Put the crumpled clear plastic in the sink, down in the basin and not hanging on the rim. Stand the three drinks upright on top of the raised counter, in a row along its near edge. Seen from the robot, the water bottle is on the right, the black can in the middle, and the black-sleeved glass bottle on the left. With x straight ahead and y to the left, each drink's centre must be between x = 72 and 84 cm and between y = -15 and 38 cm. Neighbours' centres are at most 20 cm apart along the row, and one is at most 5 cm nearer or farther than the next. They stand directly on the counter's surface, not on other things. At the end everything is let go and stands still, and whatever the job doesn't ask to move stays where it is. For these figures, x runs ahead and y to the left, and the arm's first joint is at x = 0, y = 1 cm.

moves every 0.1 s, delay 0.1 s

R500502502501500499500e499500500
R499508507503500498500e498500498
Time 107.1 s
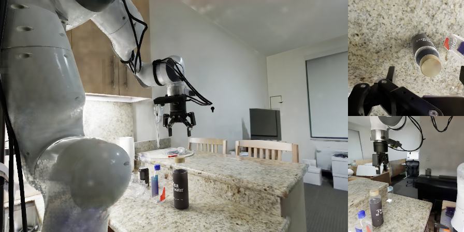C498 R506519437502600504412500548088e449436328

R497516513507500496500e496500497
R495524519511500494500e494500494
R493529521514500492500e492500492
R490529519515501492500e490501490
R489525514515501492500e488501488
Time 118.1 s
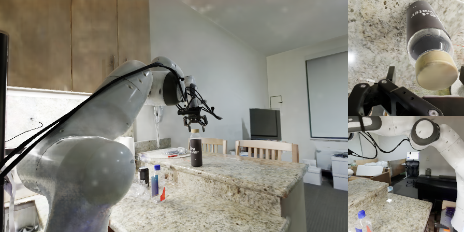C498 R536520517516595528413500549088e483471387

R499497500
R497484496
R496471493
R493454487
R490443483
R491455485
R492473490
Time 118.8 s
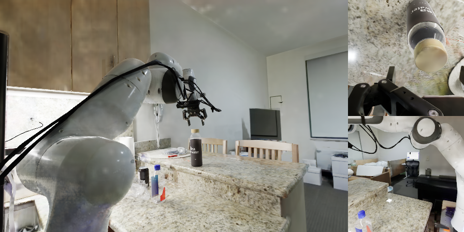C498 R535505514517594528413501549088e482469386

R495491494
R497502497
R497504498
R498504498
R498504499
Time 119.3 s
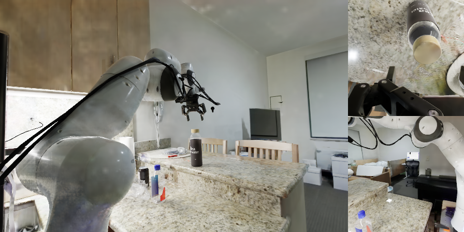C498 R534502513517595528413501549088e481468385

R498503500
R498501500
hold
hold
hold
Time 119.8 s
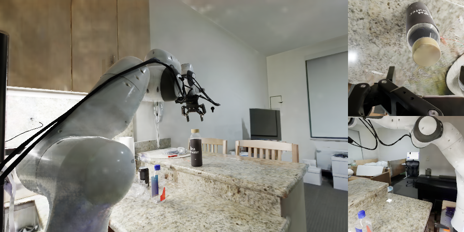C498 R534503513516595528413500549088e481468385

hold
hold
hold
hold
hold
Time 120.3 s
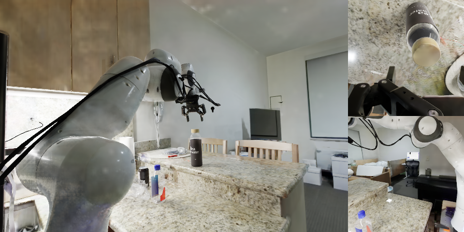C498 R534503513515595528412500548088e481468385

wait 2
R498500500e499497498
R494500500e498494496
R488502500501499500500e495489492
R480504499e492482488
R472507497501499500500e489475482
R465509494501498500500e485469477
R458512490e482464471
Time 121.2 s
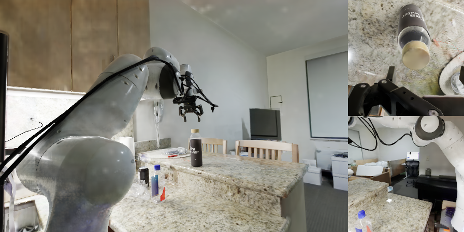C498 R527504514513595529411499545088e479464383

R453515484501500501500e479460466
R448519477501500500500e475457460
R445524469501500500500e473456455
R443528461e470456450
R443532452501501499500e468457446
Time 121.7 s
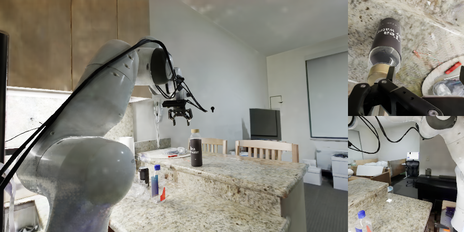C498 R507511511510595530409496540088e472454374

R445535445e467460443
R448538438e466463441
R453540432501503498500e465467440
R458541428501503498500e465471440
R464540427501503498500e466475441
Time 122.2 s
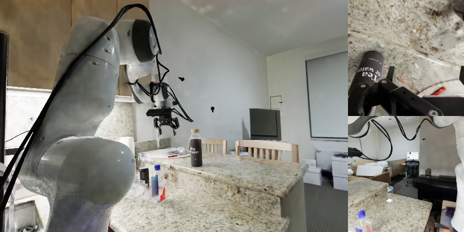C498 R487525494509595529408497538088e463443359

R470538427502504497500e468480443
R476535430502504497500e470484446
R481532434503505497500e472487450
R485528441503505497500e475491455
R490523449503504498500e478493461
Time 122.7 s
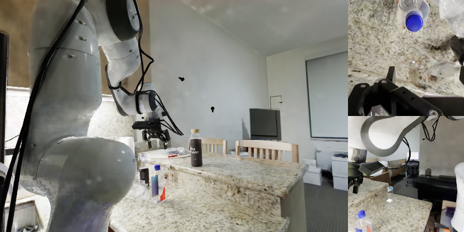C498 R476540472511595527408500540088e454438344

R494516460503504498500e482495468
R497508473503504498500e486497476
R499502485504503499500e490498483
R500498493504503499500
R501497498504503499500
